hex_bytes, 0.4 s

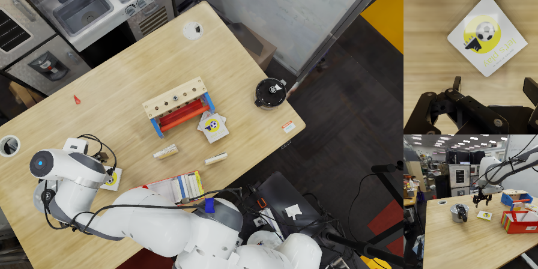R -414 984 58, -2 100 3, -82 0 -57, 85. Camera 1044, 0 98 19, 100 0 0

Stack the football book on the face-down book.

7FC8027FF8088027FE000
